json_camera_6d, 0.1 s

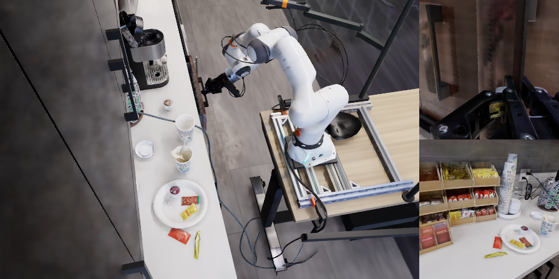R -31 -267 2112, -82 46 35, -53 -38 -75, 14. Camera 1484, 0 -56 -83
{"arm": {"position": [-0.031, -0.267, 2.112], "rotation": [0.209, 0.803, -0.558, -0.535, -0.384, -0.753], "gripper": 0.014}}

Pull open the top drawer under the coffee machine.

{"arm": {"position": [0.062, -0.285, 2.123], "rotation": [0.200, 0.813, -0.547, -0.556, -0.365, -0.747], "gripper": 0.000}}
